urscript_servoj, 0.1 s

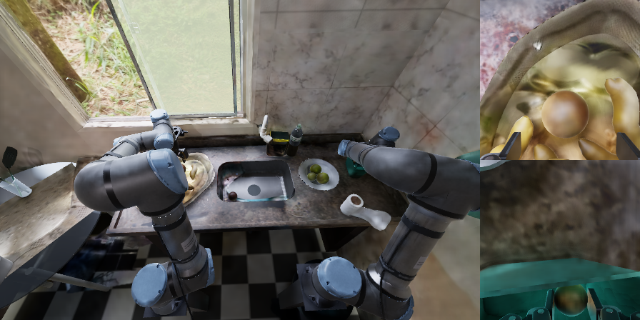R joints -113 -122 -96 -36 94 -104, 601 -686 172, 27 -4 -96, 95 -14 27, 35. L joints -73 -109 -99 -62 90 31, 597 350 236, 0 0 -100, -26 -97 0, 88. Camera -100 15 1060, 64 -2 -77, -3 -100 -1
servoj([-1.9669, -2.1271, -1.6803, -0.6362, 1.6400, -1.8218]) # right
rq_move(152) # right
servoj([-1.2808, -1.9005, -1.7298, -1.0863, 1.5753, 0.5450]) # left
rq_move(0) # left

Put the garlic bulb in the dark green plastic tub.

servoj([-1.9671, -2.1201, -1.6854, -0.6381, 1.6399, -1.8217]) # right
rq_move(135) # right
